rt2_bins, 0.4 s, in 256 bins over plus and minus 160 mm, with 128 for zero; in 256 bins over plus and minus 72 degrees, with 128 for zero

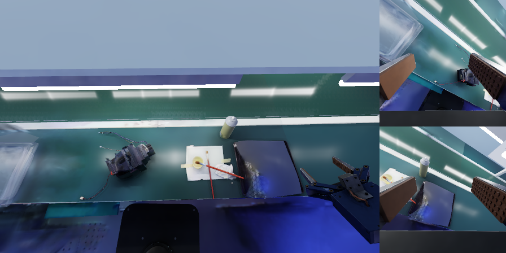R 332 -513 451, 78 0 -62, 29 -89 37, 75. L 306 486 395, 59 0 -81, 49 -80 36, 75. Base. Camera 218 -154 875, 47 -2 -88, 1 -100 3

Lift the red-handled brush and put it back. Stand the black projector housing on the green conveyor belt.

0 128 128 128 128 128 128 0 155 118 122 124 127 131 0 128 128 128
